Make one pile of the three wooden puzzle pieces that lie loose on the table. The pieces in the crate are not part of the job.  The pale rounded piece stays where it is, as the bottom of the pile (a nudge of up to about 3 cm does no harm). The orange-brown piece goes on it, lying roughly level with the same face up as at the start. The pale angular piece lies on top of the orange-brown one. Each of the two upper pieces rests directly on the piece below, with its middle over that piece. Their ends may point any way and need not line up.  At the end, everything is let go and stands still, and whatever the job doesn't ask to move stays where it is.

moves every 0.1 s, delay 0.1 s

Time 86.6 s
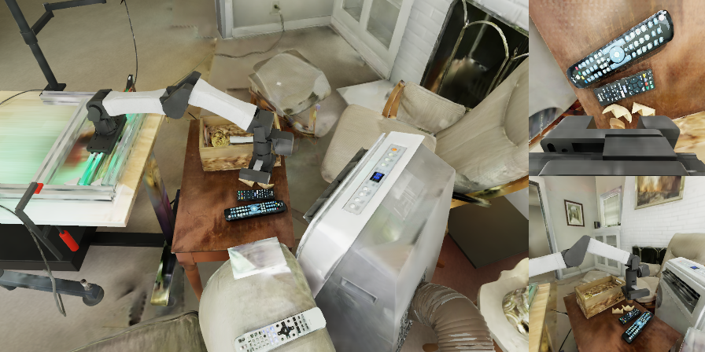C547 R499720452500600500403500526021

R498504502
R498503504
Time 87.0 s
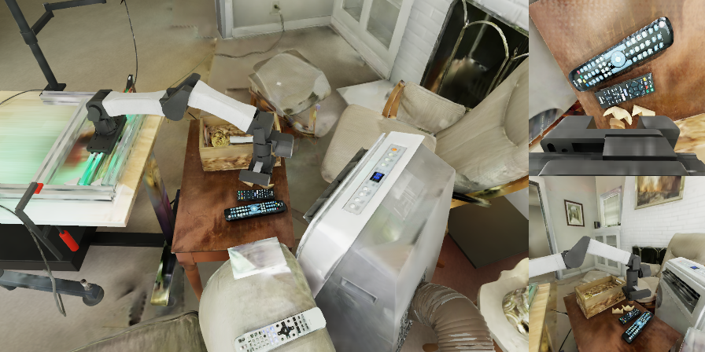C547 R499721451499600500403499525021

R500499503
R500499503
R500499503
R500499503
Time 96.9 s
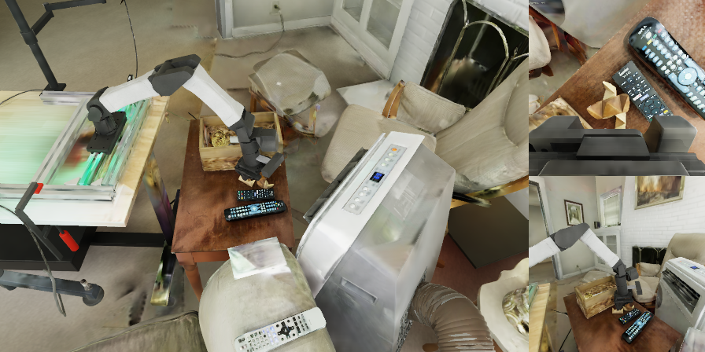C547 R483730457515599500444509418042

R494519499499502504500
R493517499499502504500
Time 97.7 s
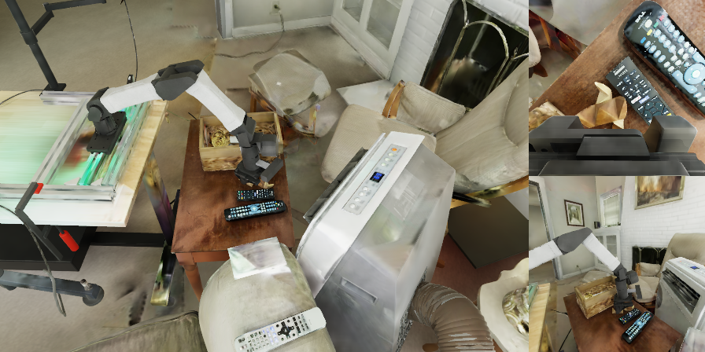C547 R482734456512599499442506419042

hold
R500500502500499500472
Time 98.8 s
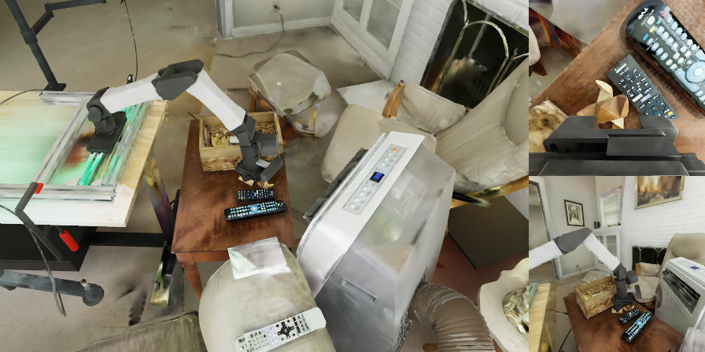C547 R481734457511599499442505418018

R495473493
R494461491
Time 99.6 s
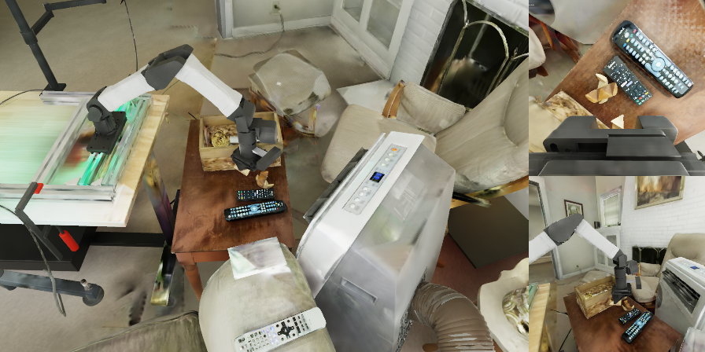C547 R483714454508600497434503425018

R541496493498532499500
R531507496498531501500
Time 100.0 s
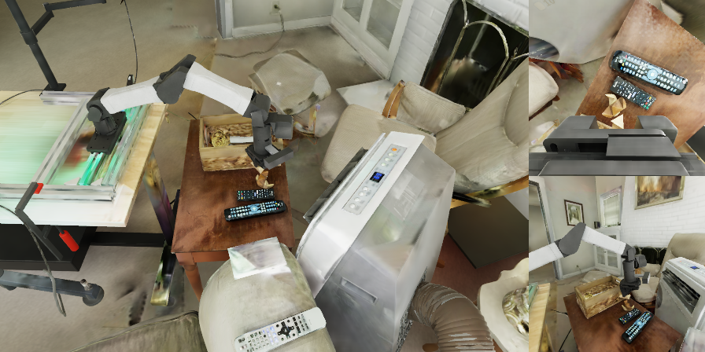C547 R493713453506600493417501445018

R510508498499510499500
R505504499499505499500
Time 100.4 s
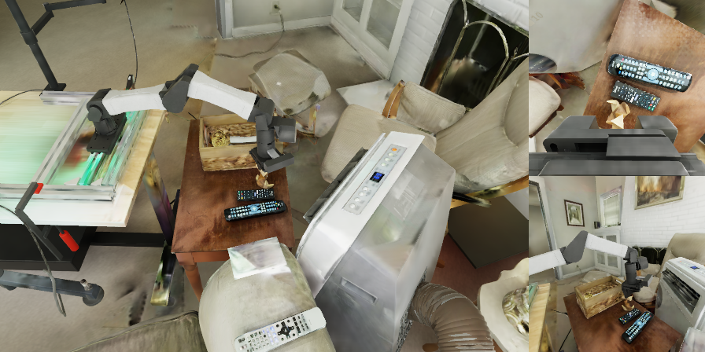C547 R496715452506599491411501454018

hold
hold
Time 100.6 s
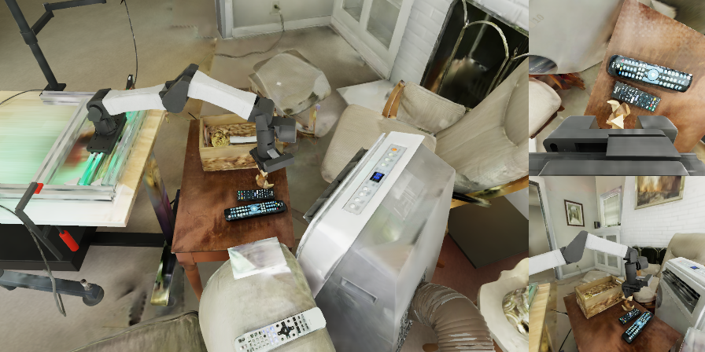C547 R497715452506599491411502454018

hold
hold
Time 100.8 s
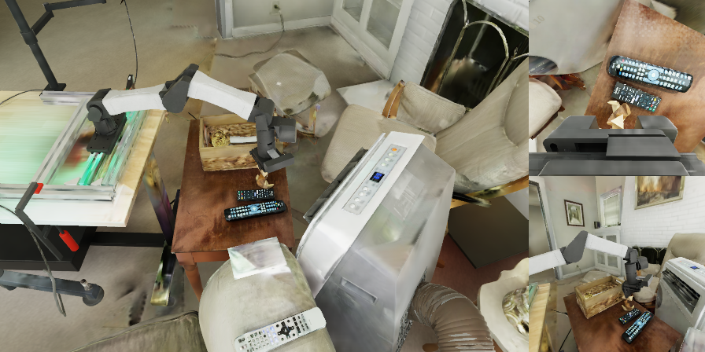C547 R497716452506599491411502455018

hold
R501497500
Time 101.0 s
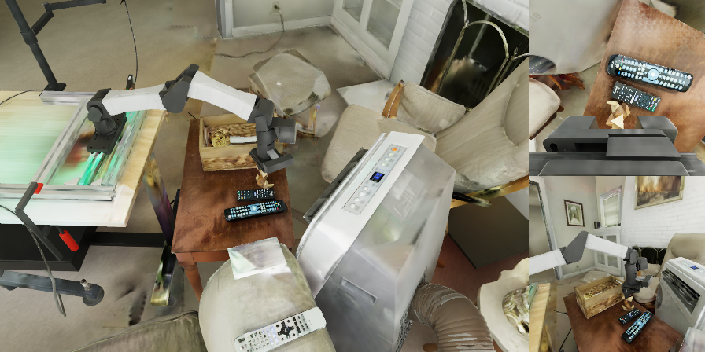C547 R496716452506599491411501455018

R501497500
R501497500
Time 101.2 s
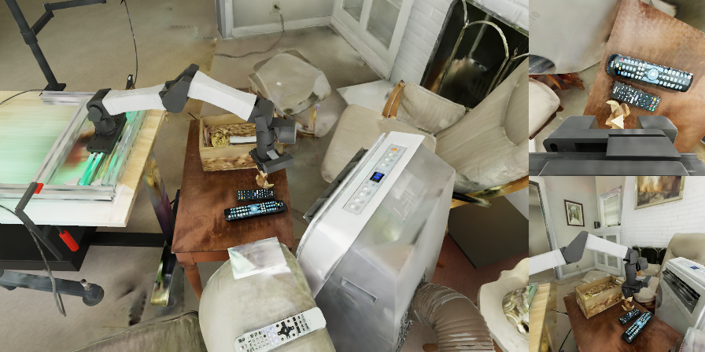C547 R496716452506599491411501455018

R501503498501501499500
R502507496
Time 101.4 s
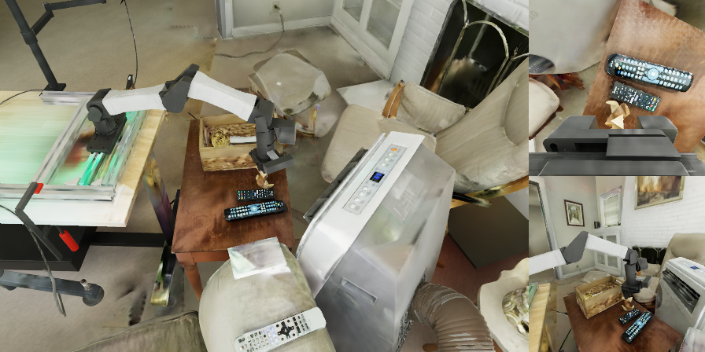C547 R496717452506599491411501455018

R501510497
R500513497
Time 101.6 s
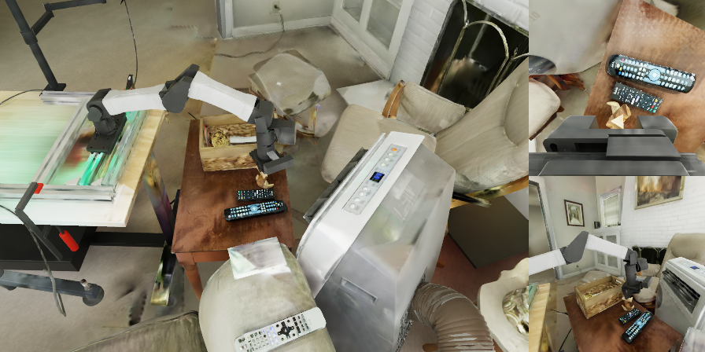C547 R497717452508599491411503455018

R497516498
R496517499
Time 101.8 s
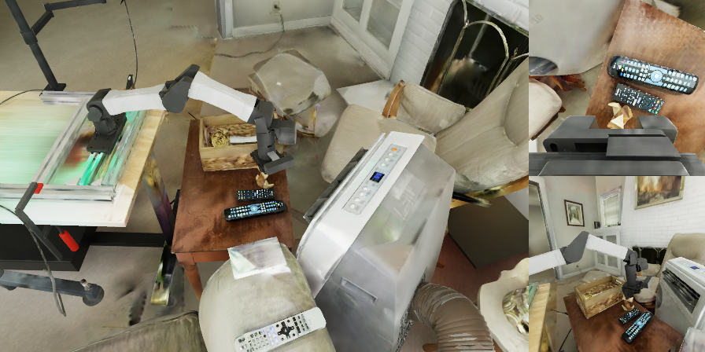C547 R498718452509599491411503455018

R495518499502501502500
R492519499503501503500
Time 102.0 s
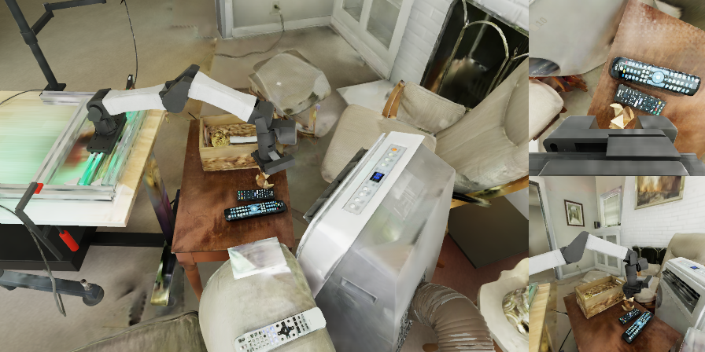C547 R499718452510599490411504455018

R492519499503501503500
R492518500502501503500
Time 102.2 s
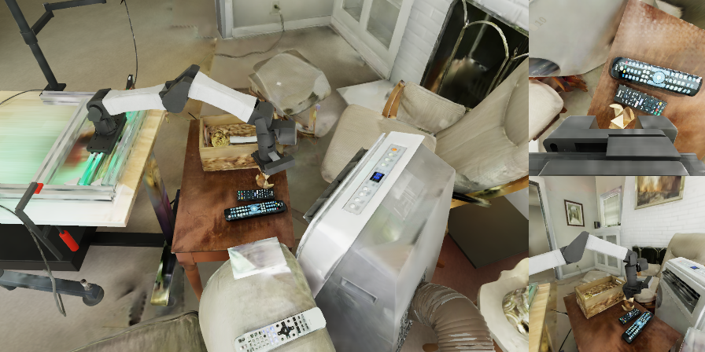C547 R498719452510599490411504455018

R492517500502500503500
R492515500502500504500
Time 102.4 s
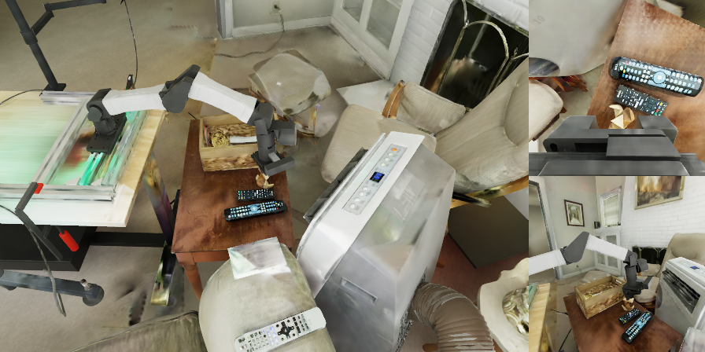C547 R498719452510599490411504455018

R494513500502501503500
R495512499502501502500
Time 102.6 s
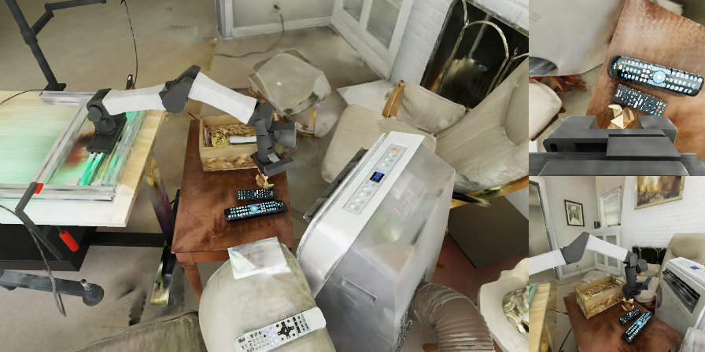C547 R497720452508599491411503455018

R496510499
R497508500
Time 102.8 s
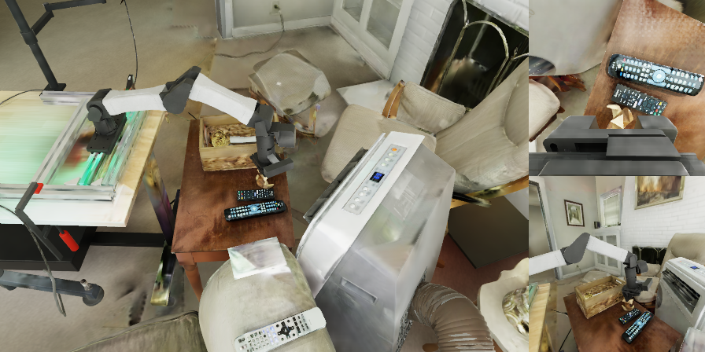C547 R498721452509599491411503455018

R496507500
R496506499
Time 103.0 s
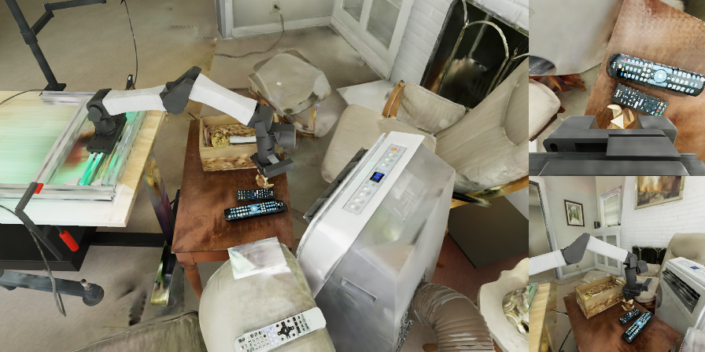C547 R497722453508599491411503455018

R497503498
R499500498
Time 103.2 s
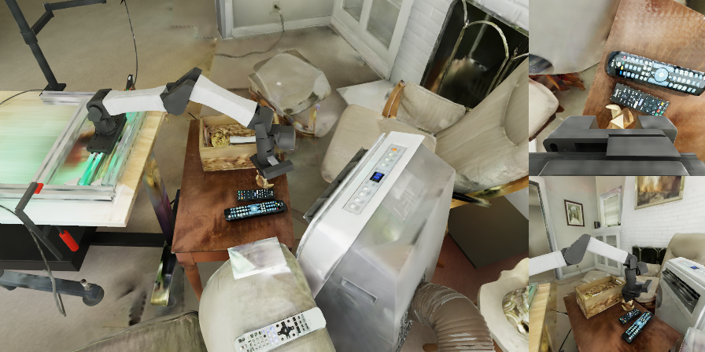C547 R496723453507599492411503455018

R500499497
R501498498
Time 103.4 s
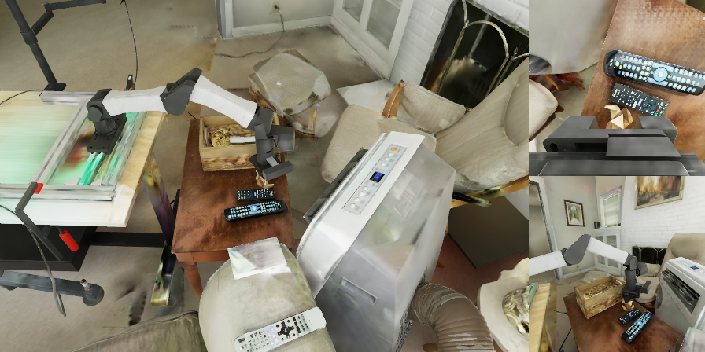C547 R496723453507599493411503455018

R501498498
R501498499
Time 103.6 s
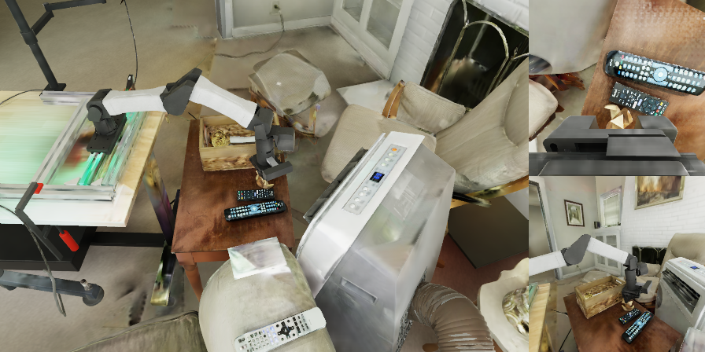C547 R496723452507600493411503455018

R501498499
R501499499
R501499499
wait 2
R501499500500500500509
hold
R501499500500500500514
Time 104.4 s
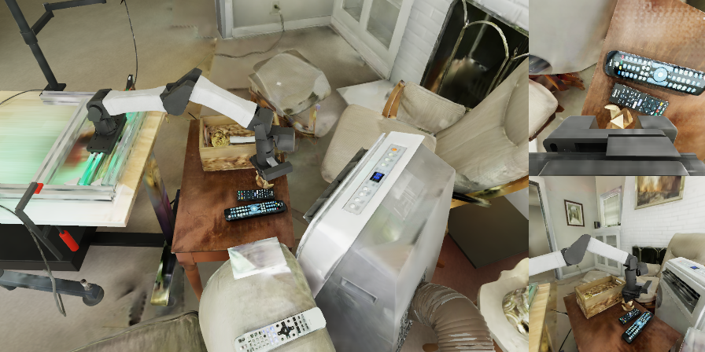C547 R496723452507599493411503455018

R501499500500500500507
hold
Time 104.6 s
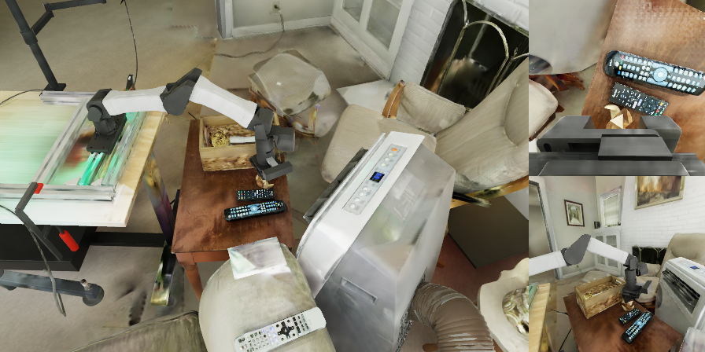C547 R496723452507599493411503455027

R501499500500500500495
hold
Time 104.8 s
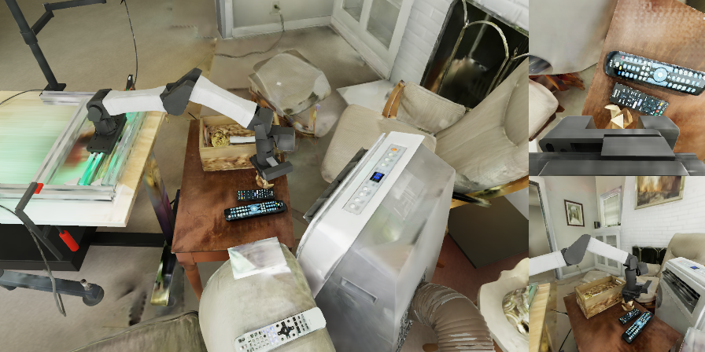C547 R496723452507599493410503456024

hold
R499502500
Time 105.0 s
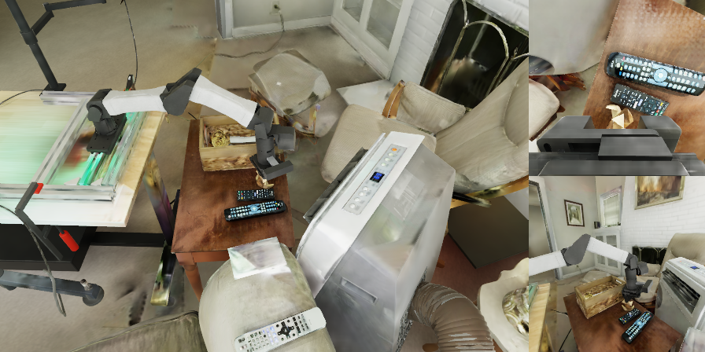C547 R497722452508599493411503456024

R499502500
hold
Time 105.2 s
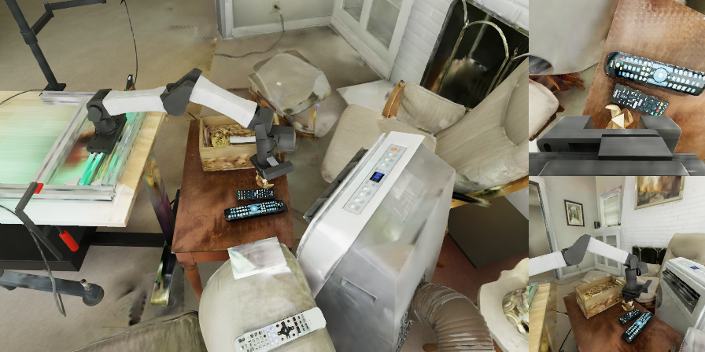C547 R497723452507599493410503456024

R500499500500499500512
R500498500500499500512
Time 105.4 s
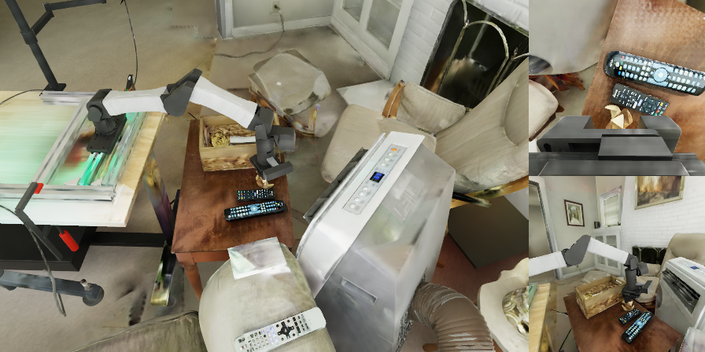C547 R496723452507600493410503456028

R500496500500500500519
R500495500500500500512
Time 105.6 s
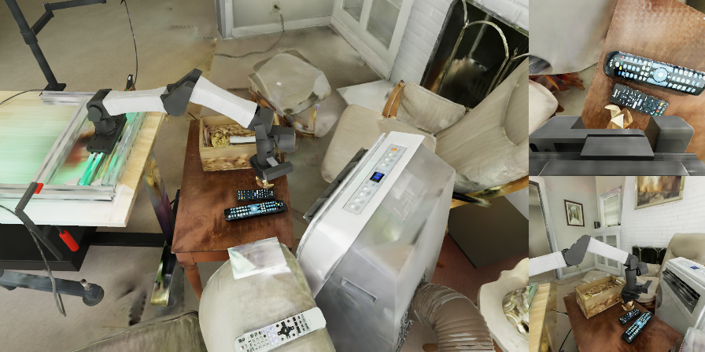C547 R496723452506600493410503456044

R500488500500500499512
R501480501
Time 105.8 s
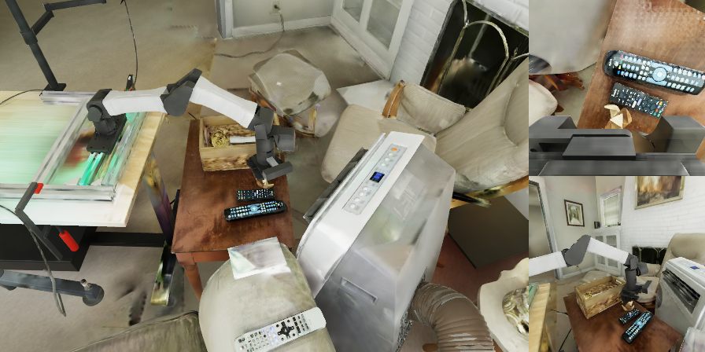C547 R496723452506600493410502456052

R500468501
R501455501
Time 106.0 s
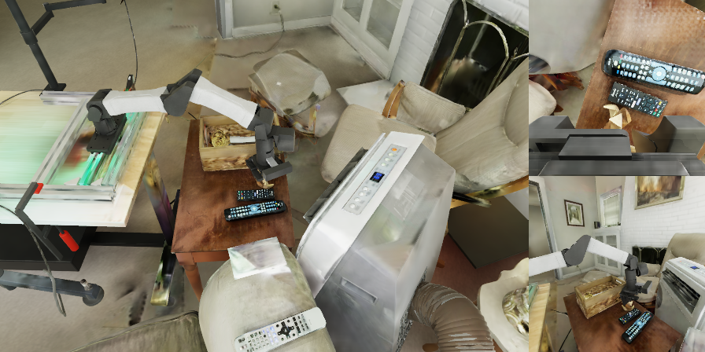C547 R494723453504600493410500456056

R498444502499499496500
R497437502499499494500
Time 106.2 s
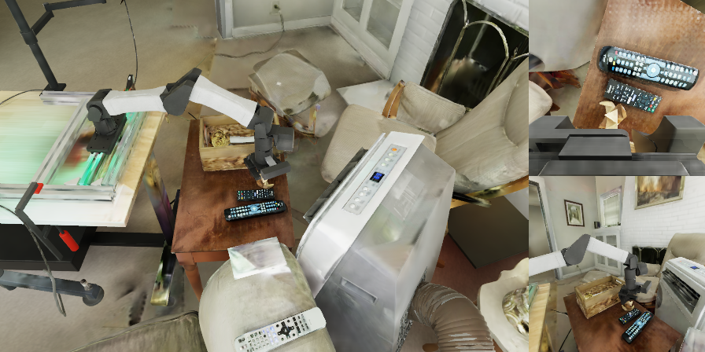C547 R492719453501600494410498456056

R496443502498500494500
R496454502499500494500
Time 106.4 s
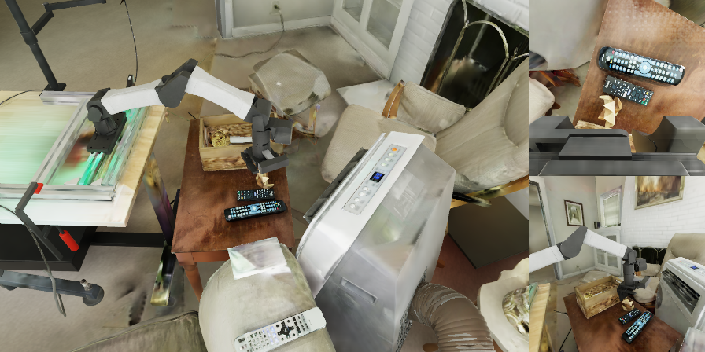C547 R491711453503600493410499456056

R497470502499499495500
R498479502499499497500
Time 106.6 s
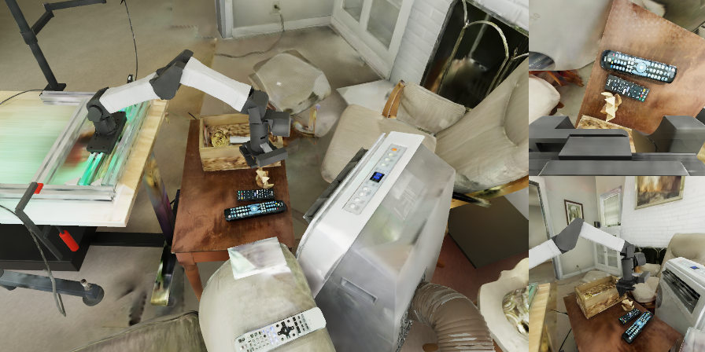C547 R490708453504600493410500456056

R501483501499500497500
R504481501499500496500
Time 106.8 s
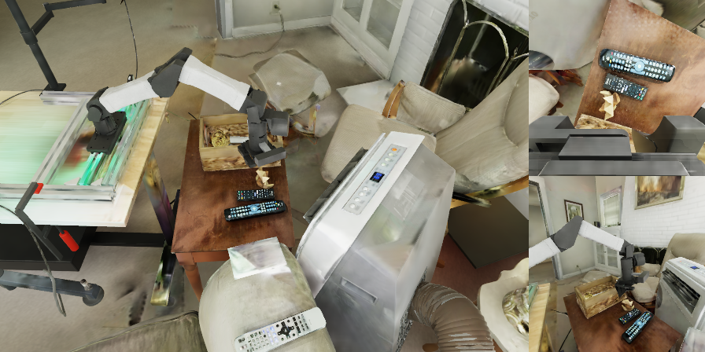C547 R489708453503600493410500456056

R503481501499499496500
R503481501499499496500
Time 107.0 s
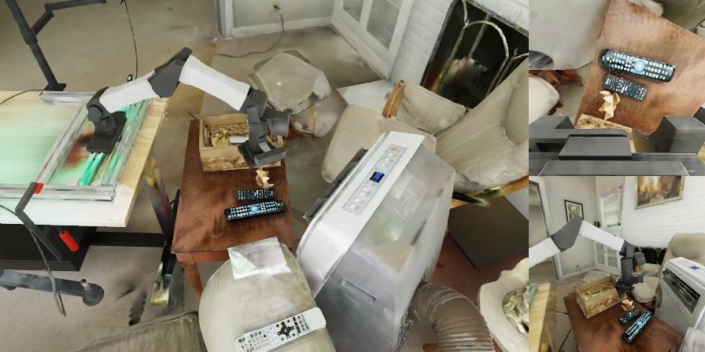C547 R489708453503600493410500456056

R505482501499499496500
R506486500499500497500
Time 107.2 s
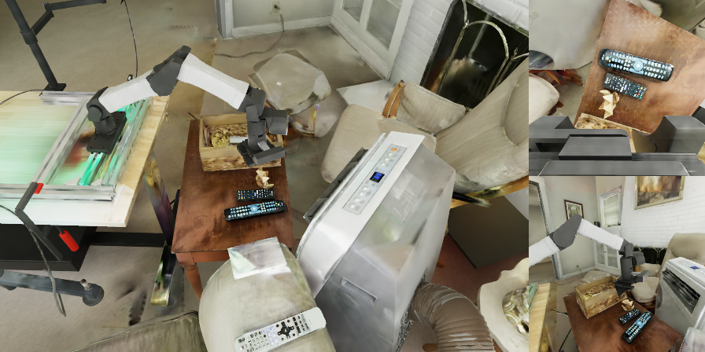C547 R489705453505600493410501456056

R503493501
hold
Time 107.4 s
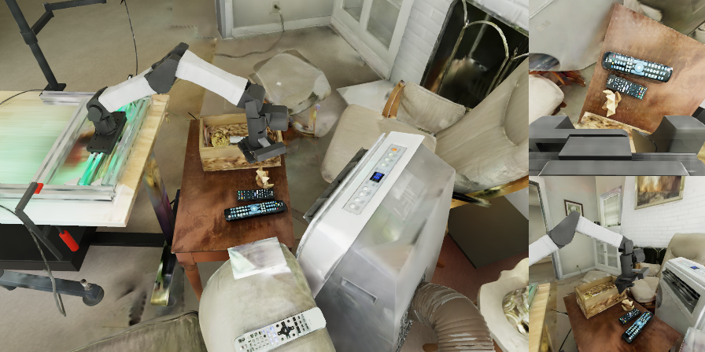C547 R490704453506600493410503456056

hold
hold
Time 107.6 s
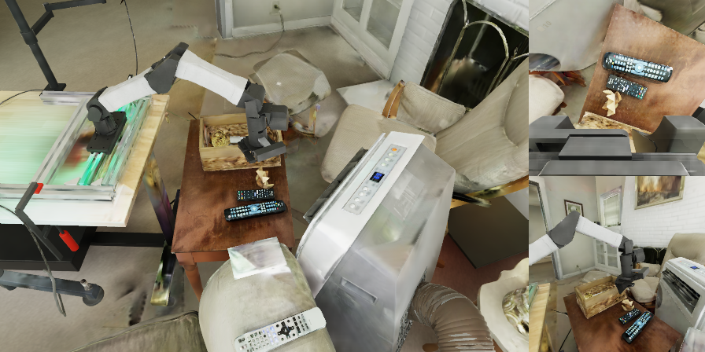C547 R490704453506600492410502456056

hold
hold
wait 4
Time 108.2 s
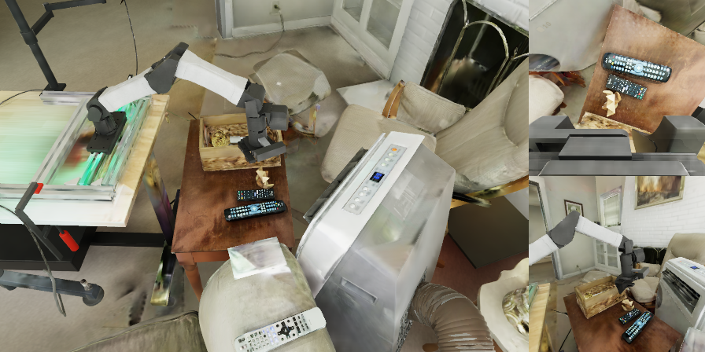C547 R490703453506599492410502456056

hold
hold
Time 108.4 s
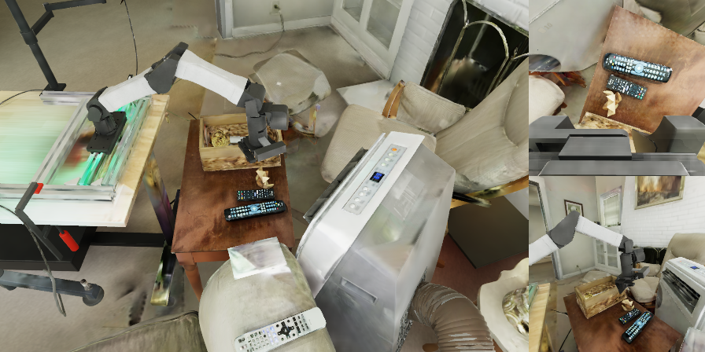C547 R490703453507599492410503456056

hold
hold
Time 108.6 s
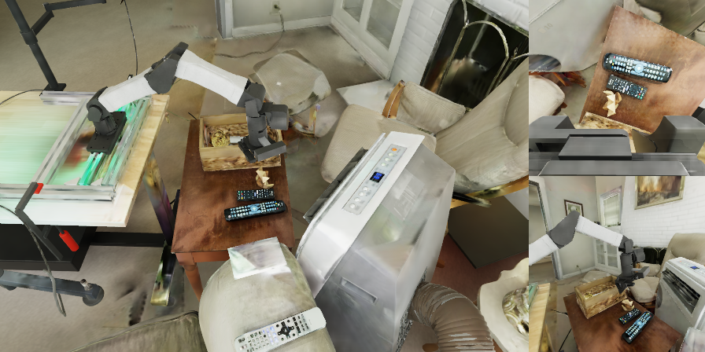C547 R490703453507599492410503456056

done
